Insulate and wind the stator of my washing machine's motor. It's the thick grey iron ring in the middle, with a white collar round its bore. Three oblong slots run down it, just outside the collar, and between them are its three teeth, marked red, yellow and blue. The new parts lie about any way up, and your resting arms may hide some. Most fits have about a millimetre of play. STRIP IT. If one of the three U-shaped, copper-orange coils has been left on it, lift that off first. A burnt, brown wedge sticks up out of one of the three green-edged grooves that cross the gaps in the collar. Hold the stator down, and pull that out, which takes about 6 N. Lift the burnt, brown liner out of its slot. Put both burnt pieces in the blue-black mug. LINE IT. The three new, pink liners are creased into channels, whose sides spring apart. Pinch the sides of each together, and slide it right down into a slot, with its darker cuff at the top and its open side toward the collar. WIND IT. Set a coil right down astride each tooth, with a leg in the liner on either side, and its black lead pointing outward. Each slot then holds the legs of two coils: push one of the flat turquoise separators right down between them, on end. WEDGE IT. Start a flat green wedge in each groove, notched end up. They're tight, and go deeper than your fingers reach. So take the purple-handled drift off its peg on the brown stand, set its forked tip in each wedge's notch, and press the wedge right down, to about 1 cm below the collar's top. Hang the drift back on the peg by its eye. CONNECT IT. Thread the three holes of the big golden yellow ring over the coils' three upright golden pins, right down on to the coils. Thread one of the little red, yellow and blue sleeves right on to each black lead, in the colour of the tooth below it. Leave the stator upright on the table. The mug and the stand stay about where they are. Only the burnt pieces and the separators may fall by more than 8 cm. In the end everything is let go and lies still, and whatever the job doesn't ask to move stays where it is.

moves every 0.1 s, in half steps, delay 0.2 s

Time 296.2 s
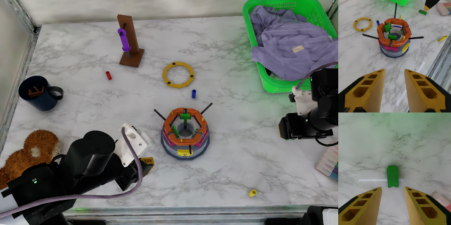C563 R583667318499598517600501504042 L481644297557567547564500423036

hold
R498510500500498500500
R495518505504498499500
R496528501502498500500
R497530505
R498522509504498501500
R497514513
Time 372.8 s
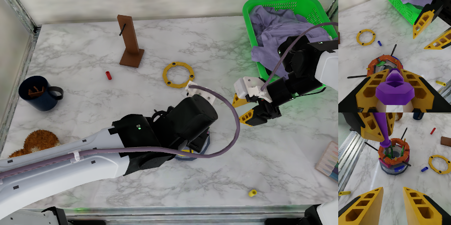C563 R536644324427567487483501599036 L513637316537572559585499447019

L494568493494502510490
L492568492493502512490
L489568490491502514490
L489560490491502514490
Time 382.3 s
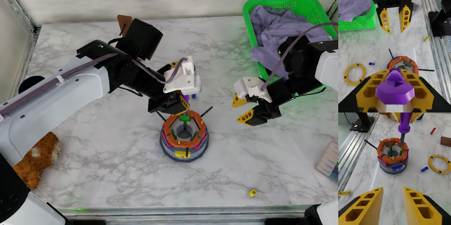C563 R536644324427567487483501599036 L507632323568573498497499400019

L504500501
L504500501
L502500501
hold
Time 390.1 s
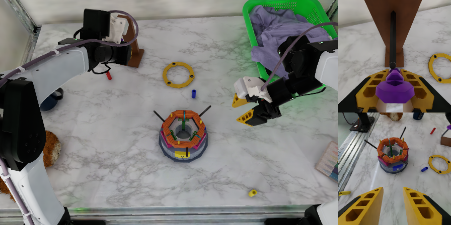C563 R536644324427567487483501599036 L458651386516574565597500476019

L502490500
L502490500
L502490500
L502490500
L502490500
L501492498
L501492498
L501494498
L501494498
L500496498
hold
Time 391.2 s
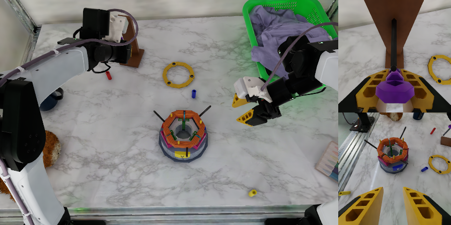C563 R536644324427567487483501599036 L458650387516573566597500476019

hold
L500504498
L501504498
L500504498
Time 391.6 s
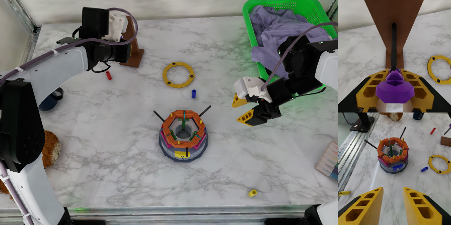C563 R536644324427567487483501599036 L458649387517573567597500476019

L500504498
L500504498
L500504498
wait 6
L501504506
L503504512
L502502518
L503506524
L502516516
L500530510494500501490
L499542504490500502490
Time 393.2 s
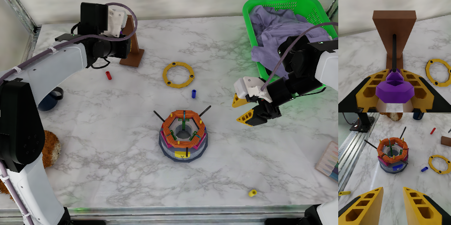C563 R536644324427567487483501599036 L458645389517570569597500476019

L499544504490500502490
L499544504490500502490
L499544504490500502490
L499540502490500502490
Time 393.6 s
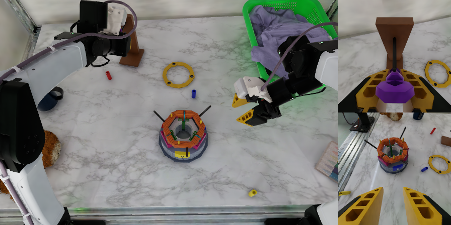C563 R536644324427567487483501599036 L458644390517570570597500476019

L498528499494500501490
L500508500
L500494500
L500494500
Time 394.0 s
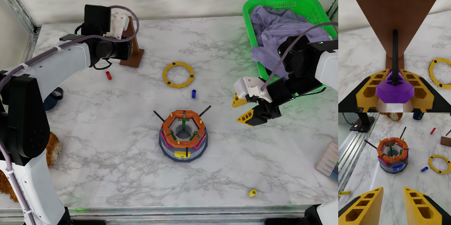C563 R536644324427567487483501599036 L458650390516573567597500476019

L500494500
L500494500
L500494500
L500494500
L500494500
L500496500
L500496500
L500496500
L503496505
L505498511498500500490
L509496521
L510496526500500500490
L511516522
L510524516
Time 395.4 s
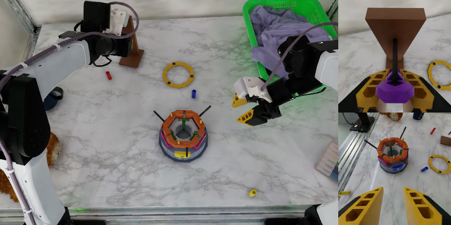C563 R536644324427567487483501599036 L459647392517572568597500476019

L509522512
L508516508
L508514506
L507516504
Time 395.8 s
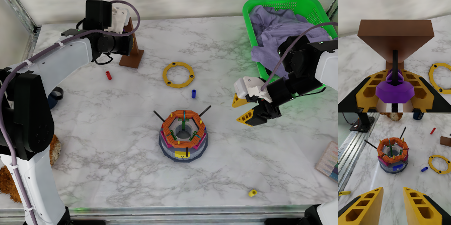C563 R536644324427567487483501599036 L459648394517572568597500476019

L507516504
L507516504
L507516503496500501520
L506514499496502501520
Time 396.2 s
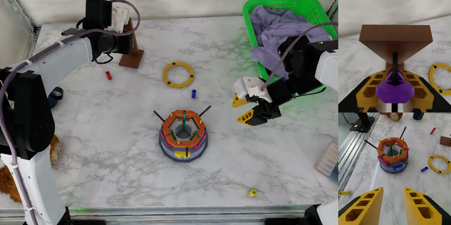C563 R536644324427567487483501599036 L459648394517572568597500476019

L503510497496502501517
L503508495
L501506496
L501508494
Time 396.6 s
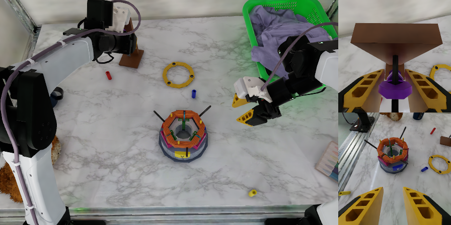C563 R536644324427567487483501599036 L459649395517572568597500476037

L499508494
L499506496
L499506496
L500504498
hold
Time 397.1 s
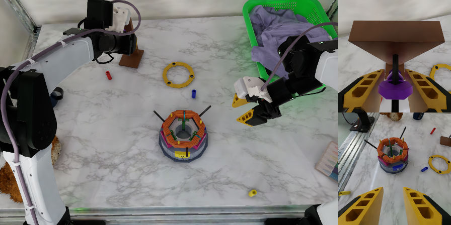C563 R536644324427567487483501599036 L459650395516573567597500476037

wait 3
L497494488
L495490479
L487488454
L481482428
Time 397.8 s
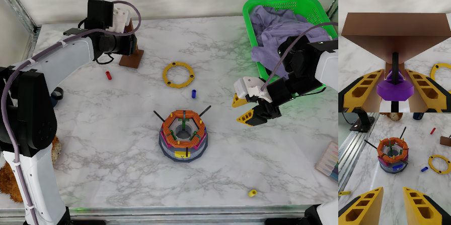C563 R536644324427567487483501599036 L459651394516573566597500476037

L484460422503496497500
L491430434509490494500
L524444445494464491500
L552476443474436487500
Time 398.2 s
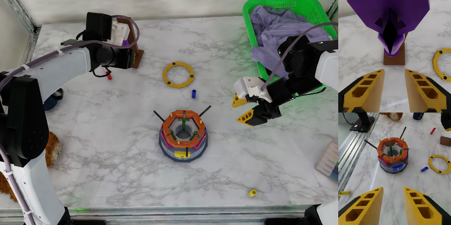C563 R536644324427567487483501599036 L457655383515578561597500476037

L585510443467426491500
L593534450468424495500
L587564457474428502500
L580574463479432509500
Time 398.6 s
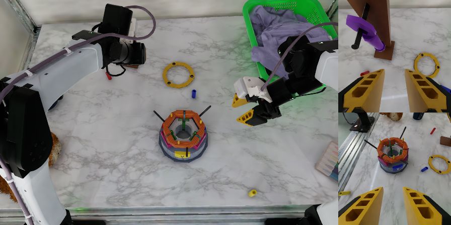C563 R536644324427567487483501599036 L474648378507582557600492498037

L565570472486444511500
L553562480494456512500
L511552485496468511500
L481546490498476511500
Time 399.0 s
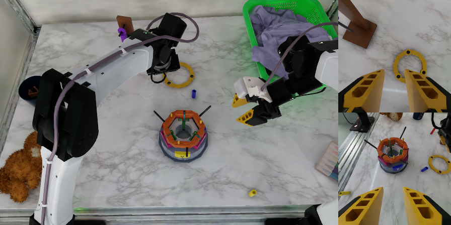C563 R536644324427567487483501599036 L492661375495587549598495520037

L466526496500480508500
L467512499502484508500
L469510499502486508500
L471510499502488508500
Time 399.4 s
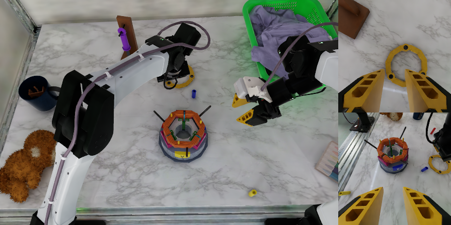C563 R536644324427567487483501599036 L494665374491587548597496525037

L471512499500490508500
L471512499500490508500
L474512496500492508500
L479512497499494506500
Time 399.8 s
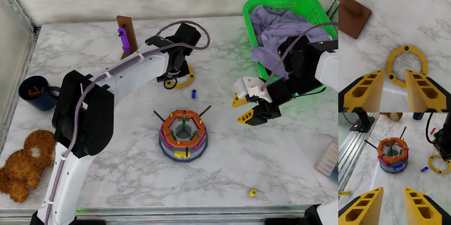C563 R536644324427567487484501599036 L493665374489587549596497527037

L487506497
hold
hold
hold
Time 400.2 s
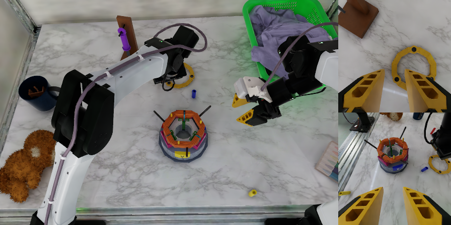C563 R536644324427567487484501599036 L490667374485586548595500530037

hold
L501506504
L500516508501498498500
L499526506
L499534506
L501532506501500498500
L506526509
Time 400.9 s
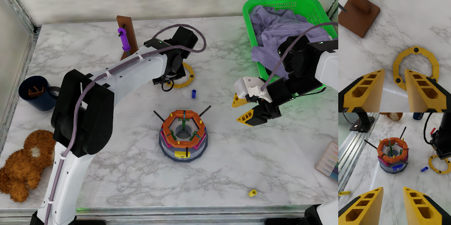C563 R536644324427567487484501599036 L489669373484587547595501531037

L509514510
L509508512
L509506510
L508506508
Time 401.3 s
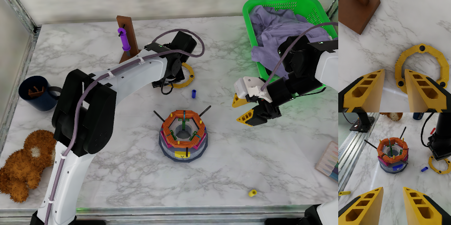C563 R536644324427567487484501599036 L488671373484587547595501531037

L508508508
L506506509
L506506507
L505506505
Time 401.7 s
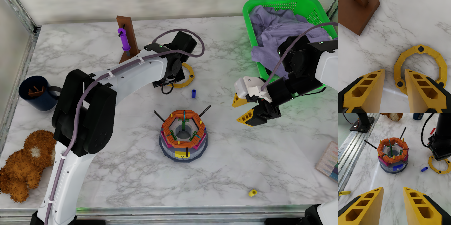C563 R536644324427567487484501599036 L489671374484587548595500531037

L502506501
L502506500
L501506498
L501506498
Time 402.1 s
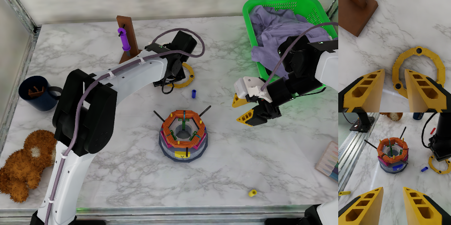C563 R536644324427567487484501599036 L489671375485586549595499531037

L501506498
L500506498
L500506498
L501504498
L501504498
L500504498
L500506498496500501463
L501504498498500500463
L503504497496502501484
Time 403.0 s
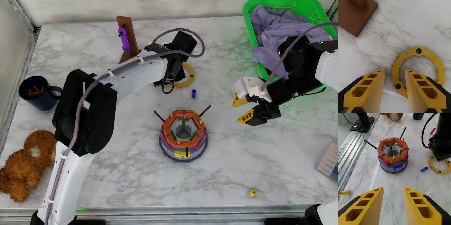C563 R536644324427567487484501599036 L489671375485586549595499531016

L501504494496502501489
L501504494496502501489
L501504494496500501489
L501504494
L501504494
L501504494
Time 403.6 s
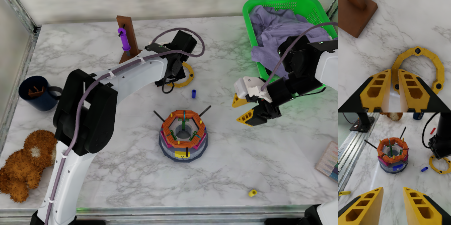C563 R536644324427567487484501599036 L489671375485586550595498531012

L501504496
L501502496
L501502496
L499502496
L499502496
L499502496
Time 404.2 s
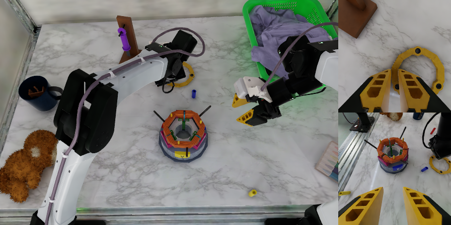C563 R536644324427567487484501599036 L489671376485586549595498531012

L499502496
L499502496
L499502496
L499502496
L496490493497500503490
L493478489495500503490
L491452486493500504490
L490430484495500505490
L495406495500500502490
L501382514512500497490
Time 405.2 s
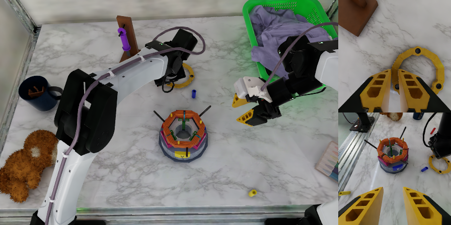C563 R536644324427567487484501599036 L489670373484588544595502531012

L519372502509528494490
L533374476501558494490
L540370441495590495490
L542350426496608491490
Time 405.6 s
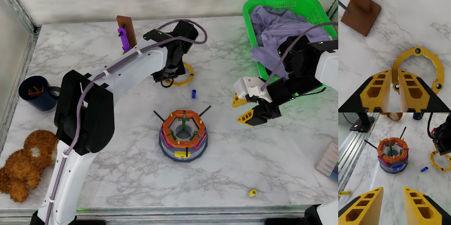C563 R536644324427567487484501599036 L490665370486592538597505522012

L545336420505616486490
L549338419510618481490
L550352414516618480490
L552362414519620477490
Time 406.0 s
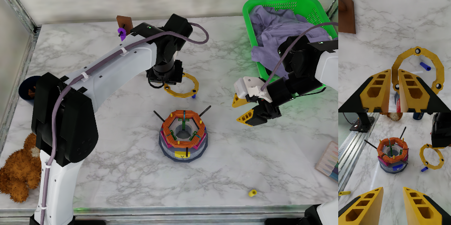C563 R536644324427567487484501599036 L493652356507596528596501473012

L551372410525620474490
L550376408530618470490
L547390413535610467490
L547400421541602464490
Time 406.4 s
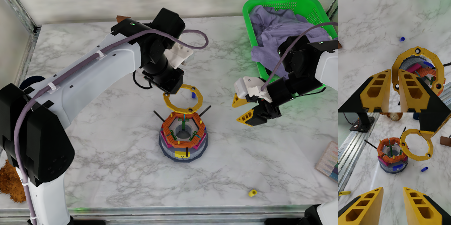C563 R536644324427567487484501599036 L498643341527595515568492427012

L543426447541578464490
L541444474543558465490
L539464499540536468490
L536474514536524471490
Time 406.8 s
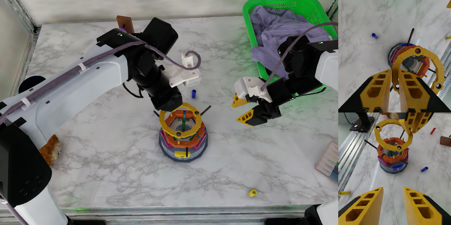C563 R536644324427567487484501599036 L500641328538592504537488408012

L534472521533514474490
L524478517528510479490
L520478516525508484490
L518478514522506487490
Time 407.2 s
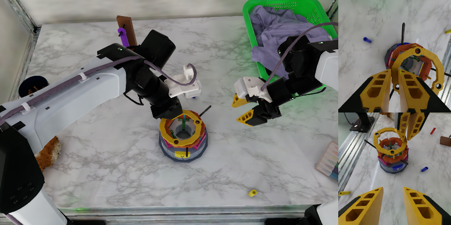C563 R536644324427567487484501599036 L501645326545589504527491404012

L516480515520506489490
L516480515518504490490
L514480515518504490490
L514478515518504490490
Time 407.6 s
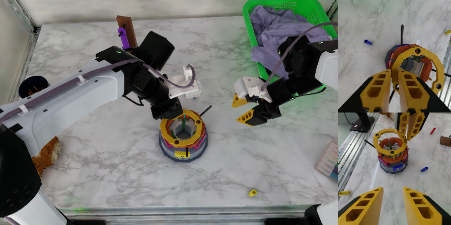C563 R536644324427567487484501599036 L502645326547588505525492404012

L514480515518504490490
L514480515518504490490
L514480515518504490490
L514480515518504490490
L514480515518504490490
L514480515518504490490
L514480515518504490490
L514480515518504490490
L514480515518504490490
L514480515518504490490
L514480515519504492490
L514480515519504492490
L514480515519504492490
L514480515519504492490
L514480515519504492490
L514480515517502492490
L513480513516502490490
L515482513518502488490
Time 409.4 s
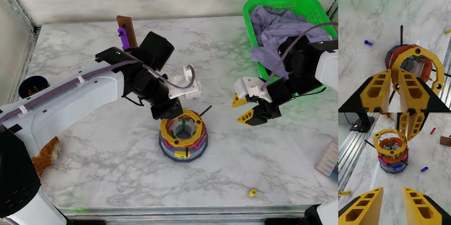C563 R536644324427567487484501599036 L502645326547588505525493403012

L515482513516502488490
L516482515516502488490
L515482513514502491490
L515482513514502491490
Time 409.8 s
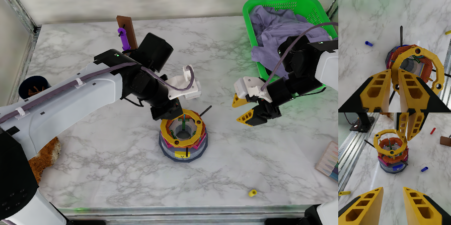C563 R536644324427567487484501599036 L502645326548587507525494403012

L513482513512502491490
L513482513512502491490
L513482513512502491490
L513482513512502491490
L513482513512502491490
L513482513513502493490
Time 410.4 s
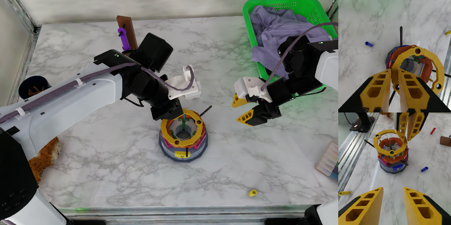C563 R536644324427567487484501599036 L502645326549587507524494403012

L513482513513502493490
L513482513513502493490
L513482513513502493490
L511482514513502493490
L511482514511502493490
L511482512511500493490
L511482512511500493490
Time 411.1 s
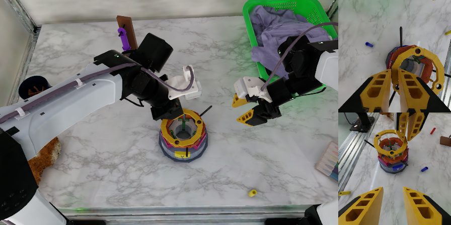C563 R536644324427567487484501599036 L502645326549587507524495403012

L511482512511500493490
L511484512509500494490
L511484512509500494490
L511484512507500494490
L509486510507500496490
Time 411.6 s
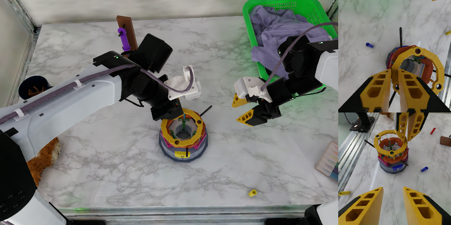C563 R536644324427567487484501599036 L503645326550586508523496403012

L501488506
L494492499
L491496496
L491496496
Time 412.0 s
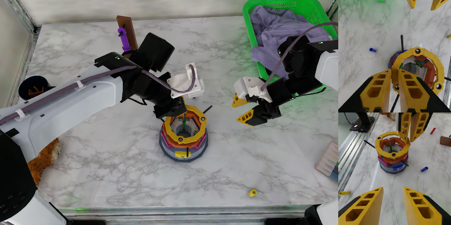C563 R536644324427567487484501599036 L505644328553584511522499403012

L491496496
L491496496
L493496496
L495494497498498500490
L498492499
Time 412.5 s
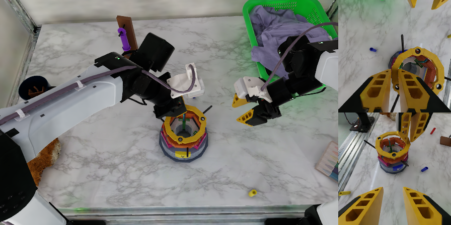C563 R536644324427567487484501599036 L504644328552585511523499403012

L498492500
L500492502
L500492502
L502494501
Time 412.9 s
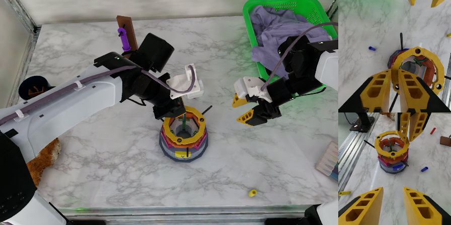C563 R536644324427567487484501599036 L504644328551585511523499403012

L502494501
L502494501
L502494501
L500496502
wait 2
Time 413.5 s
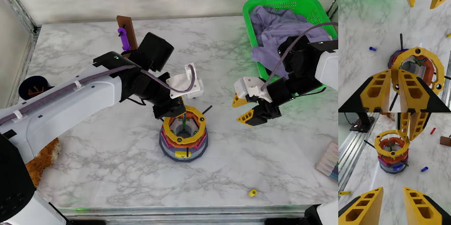C563 R536644324427567487484501599036 L504643328552585511523499403012

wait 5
L502510500498502500490
L500520500497502503490
L500528500495504505490
L500536500493504506490
L500536500495504505490
L500536500495504505490
L500536500493504506490
L500536500493504506490
L500536500493504506490
L500536500495504505490
L500532498495504505490
L500518498
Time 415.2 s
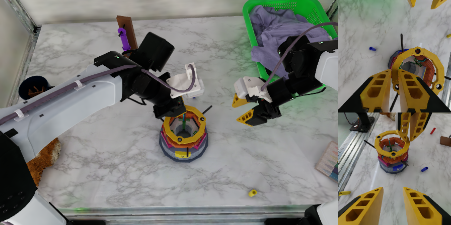C563 R536644324427567487484501599036 L504645328551586510523498403012

L500510498
L500506498
hold
hold
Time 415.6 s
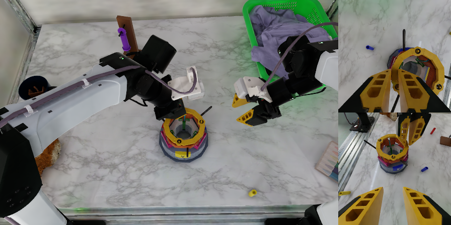C563 R536644324427567487484501599036 L504647328550586508521497402012

L500510498501498496490
L498518500504494493490
L498518500504494493490
L498508500505494495490
L496508501501494498490
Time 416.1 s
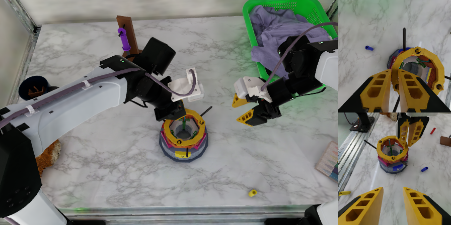C563 R536644324427567487484501599036 L504648328552585510521498402012

L496510499
L498508499500494500515
L498508499500494500515
L498508499500496500512
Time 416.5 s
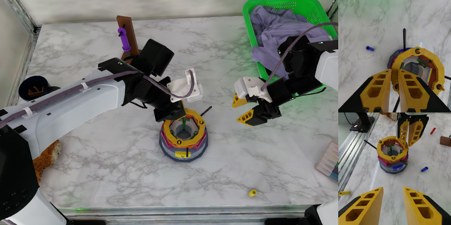C563 R536644324427567487484501599036 L504648328553584511522499402013

hold
L502490508
L504490507
L501490506
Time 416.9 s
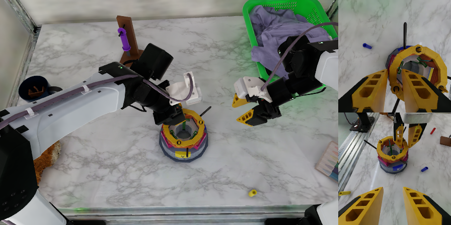C563 R536644324427567487484501599036 L504651327552585510523497403025

L501492506
L501492504
L501492504
L502492501
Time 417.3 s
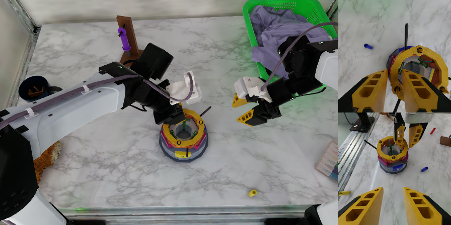C563 R536644324427567487484501599036 L504651327552585511523498403025

L502492501
L502492501
L500492502
L500492502
L502492501
L502492501
L502492501
L500492502
L493482497498500500500
L486474491497500503500
L477454489495498503500
L463446484491496506500
L429462512484468512500
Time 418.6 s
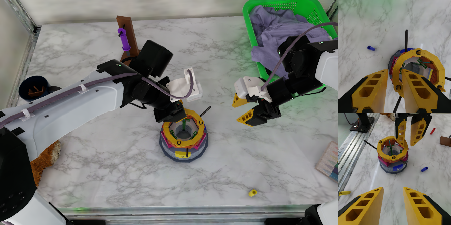C563 R536644324427567487484501599036 L504646328553584513524500403025

L398486540475442516500
L374512560468422520500
L367524566466416520500
L371530563465416518500
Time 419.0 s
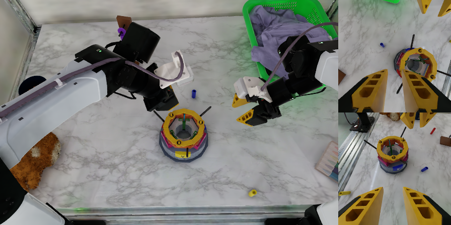C563 R536644324427567487484501599036 L494637336548585522543498410025

L373538562465416516500
L375548564462416515505
L375554562460416515505
L374552560462418513505
